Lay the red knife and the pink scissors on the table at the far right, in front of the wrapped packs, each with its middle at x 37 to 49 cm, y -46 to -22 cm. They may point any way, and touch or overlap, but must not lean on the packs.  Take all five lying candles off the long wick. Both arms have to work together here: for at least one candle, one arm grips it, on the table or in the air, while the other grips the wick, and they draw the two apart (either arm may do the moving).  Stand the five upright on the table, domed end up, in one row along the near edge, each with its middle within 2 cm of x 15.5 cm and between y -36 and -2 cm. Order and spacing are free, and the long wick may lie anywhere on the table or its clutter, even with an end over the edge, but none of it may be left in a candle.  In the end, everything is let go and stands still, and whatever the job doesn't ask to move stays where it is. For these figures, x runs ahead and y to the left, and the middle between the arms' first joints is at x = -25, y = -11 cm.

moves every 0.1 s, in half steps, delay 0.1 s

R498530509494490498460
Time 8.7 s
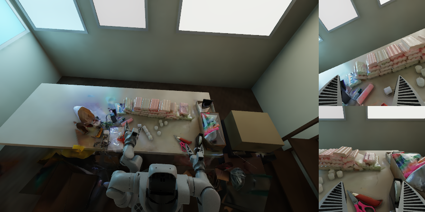C551 R584774363505537593600500495119e554735204 L455749395498537593590542486119e449777274

R495558517488478495460
R496554520488478495460
R496552523488478495460
R496562523484476494466
R497548519487480497489
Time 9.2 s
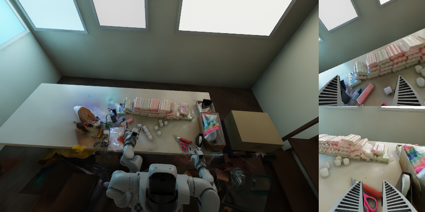C551 R583789367489548587599496515031e567747212 L455749395498537593590542486119e449777274

R496546520486478495500
R496560520478474494500
R497562524475472492500
R499556526475472492500
R500552524474474490500
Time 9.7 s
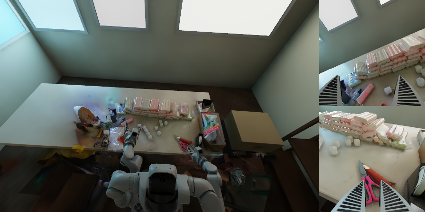C551 R581804370473565572593497537030e590758229 L455749395498537593590542486119e449777274

R503548524472476489500
R496544520475476489500
R501536520481480488500
R501528517484486491500
R502512513491492495500
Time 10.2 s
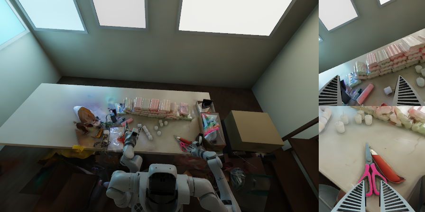C551 R581816374469580551584499554030e610759251 L455749395498537593590542486119e449777274

R502510510493494496500e533482535
R496518504491492498500e535480536
R505516507491492495500
R501512508493494496500
R500508506494496498500
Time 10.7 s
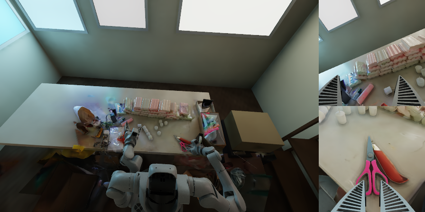C551 R581820376469584544581500559030e617756261 L455749395498537593590542486119e449777274

R499508504496496499500
R497510503494496498500
R497510503494496498500e521482524
R499506504497496497500e521480519
R506502505
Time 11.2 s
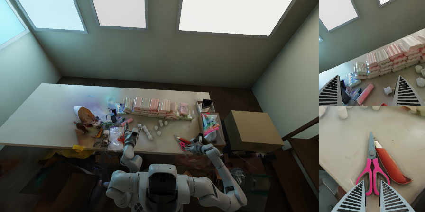C551 R581822376469587539579501561030e620754266 L455749395498537593590542486119e449777274

hold
hold
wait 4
R493512502
R492524503
R495522506500498500500
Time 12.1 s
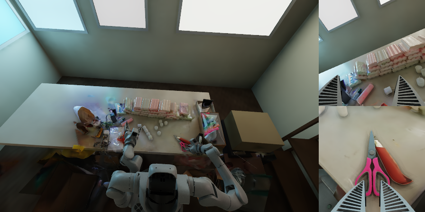C551 R579824376468587538579501562030e620753267 L455749395498537593590542486119e449777274

R499516507
R501512508
R502512507
R503510508e509492502
R502508507e510490504
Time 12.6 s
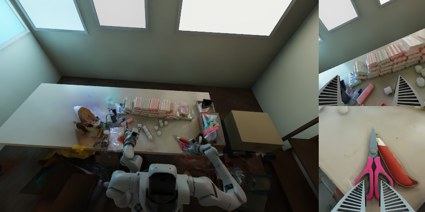C551 R578828378468587538578501562030e620754268 L455749395498537593590542486119e449777274

R502508504
R499510504
R499506504
R502500504500502500469
R503500503500502500469
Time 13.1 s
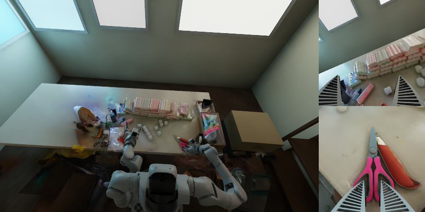C551 R578830379468587538578501562016e621753268 L455749395498537593590542486119e449777274

R503502500500500500484
R503500500500500500484
R501500499500500500484
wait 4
R500484506
R501466511
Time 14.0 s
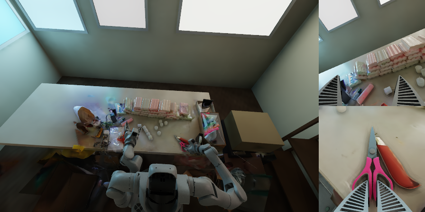C551 R578829378468587538578502562016e621753271 L455749395498537593590542486119e449777274

R498450541
R495448563503498500490
R495458578
R497468582503498500490e511478584
R498472578e509474577
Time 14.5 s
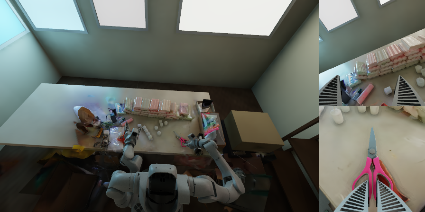C551 R576822390467587536577503564016e621752283 L455749395498537593590542486119e449777274

R507472589504498498490
R500482588
R503478591506498500490
R497488585506498500490
R495496584
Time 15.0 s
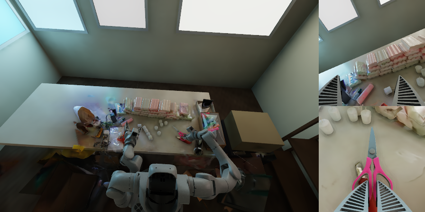C551 R576822407467588535576502565016e620749299 L455749395498537593590542486119e449777274

R493496574
R494502561504498501490
R496510547
R497510537
R496508529
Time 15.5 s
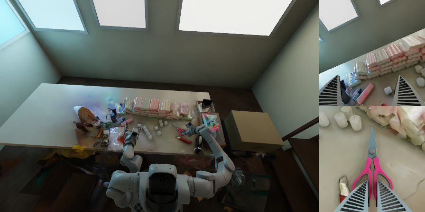C551 R576825420467587536575501566016e615749309 L455749395498537593590542486119e449777274

R496504520
R498504514
R499508510
R498510509
R496508507
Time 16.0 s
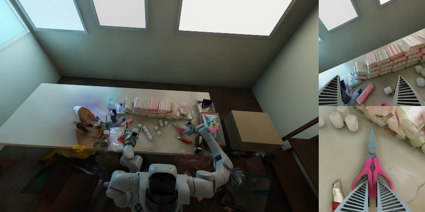C551 R575828422467587536576502566016e613750311 L455749395498537593590542486119e449777274

R499506507
R501508508
R499508507
R498504506
R499500504
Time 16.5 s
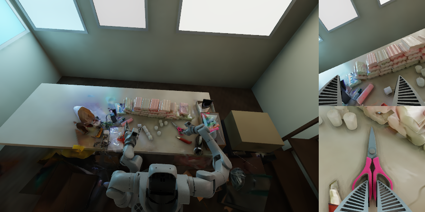C551 R575830423466587537575502566016e612751312 L455749395498537593590542486119e449777274

R499498504
R499498504
R500498503
R502498504
R502498504
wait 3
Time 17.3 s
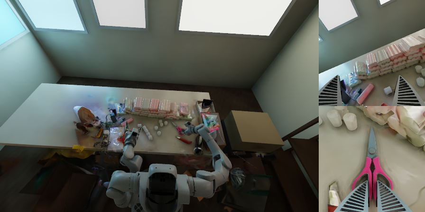C551 R575830424466587537575501566016e612750312 L455749395498537593590542486119e449777274

R500500500500498500516
R500500500500498500516
R500498500500500500514
hold
hold
hold
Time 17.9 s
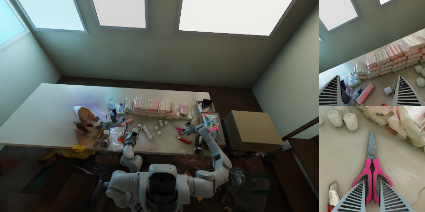C551 R575830424466587537575501566030e613750311 L455749395498537593590542486119e449777274

hold
R502484494
R506466490
R511452472
R511448457
R516464439500488500528
R517480430500478500528
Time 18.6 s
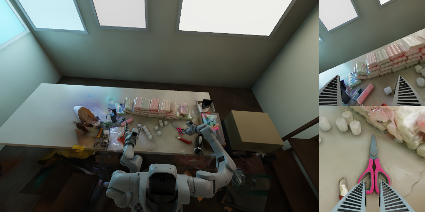C551 R577818416465586536573501569043e619746306 L455749395498537593590542486119e449777274

R516486437499480501514
R512496444500482503500
R510504450501482501500
R507508453500482500500
R503504463500486503500
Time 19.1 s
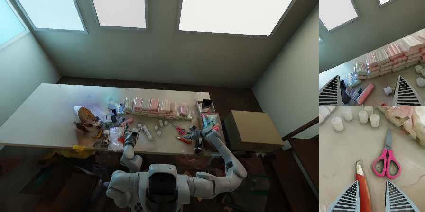C551 R580817403459586530560501580056e627740296 L455749395498537593590542486119e449777274

R504502474501490501500
R503508479499490501500
R499508483500488503500e497510492
R501510487501490501500e494514492
R495512485499492501500
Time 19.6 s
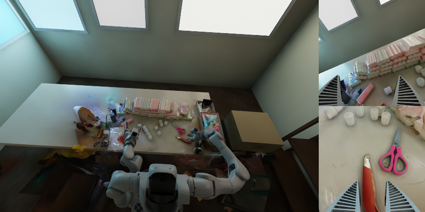C551 R582819398455585527552501585056e629739293 L455749395498537593590542486119e449777274

R498508487499492501500
R499506492501492501500
R499508492501492501500
R501510487500492500500
R499506492
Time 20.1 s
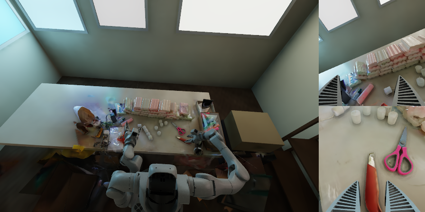C551 R581820396453585525547500588056e629740292 L455749395498537593590542486119e449777274

R500504494e493512499
R498504496e493512499
R497506495
R500502497
hold
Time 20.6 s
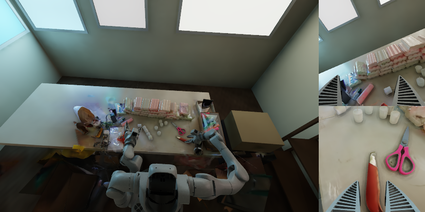C551 R582820396453585524546500589056e628741291 L455749395498537593590542486119e449777274

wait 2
R494516500
R492528503
R491528508500502500500
R492520509
R495516506
R496514507
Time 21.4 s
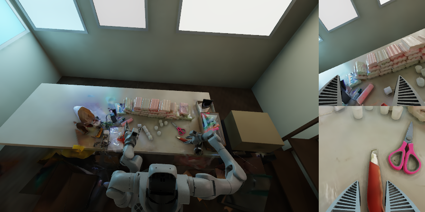C551 R580827396453585523547502588056e626744292 L455749395498537593590542486119e449777274

R496510507
R496508507
R496508507
R496508507
R496506507
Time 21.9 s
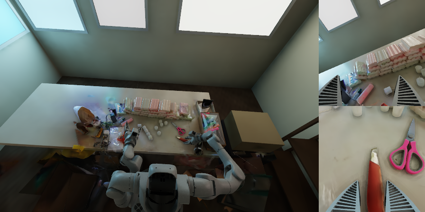C551 R579830396453585523547502588056e625745292 L455749395498537593590542486119e449777274

R498504506501500499460
R500500506501500499460
R502498504500500500463
R502498504500500500464
R500500503501500499464
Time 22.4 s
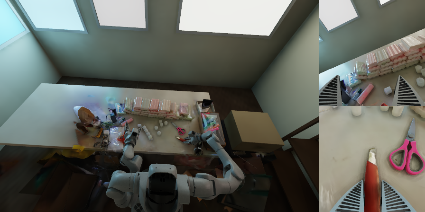C551 R578830397453585523547502588037e625746293 L455749395498537593590542486119e449777274

hold
hold
hold
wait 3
R503482505
R504464511
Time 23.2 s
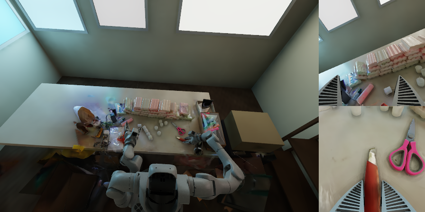C551 R579830397454586523547501588037e624746294 L455749395498537593590542486119e449777274

R509450538501502501490
R515446559503506503490
R520458571501508501490
R522472572501510501490
R516474570501508501490
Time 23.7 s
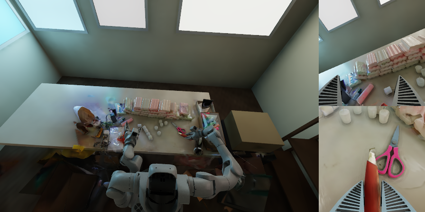C551 R584821409455585526552501585037e622744302 L455749395498537593590542486119e449777274

R516484567501506501490
R516488576501508501490
R514490571501508501490
R512494572503506503490
R513502570503506503490
